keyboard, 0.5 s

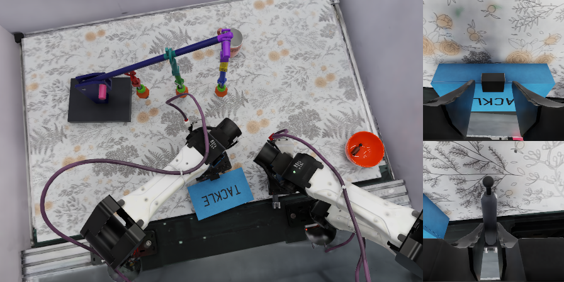R 190 846 8, -1 100 0, 100 1 4, 15. L 0 826 62, 0 100 1, 94 -1 35, 50. Camera 883, 0 98 18, 100 0 0

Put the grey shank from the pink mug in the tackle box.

R> a1 r1 x15 L> a1 s1 x5
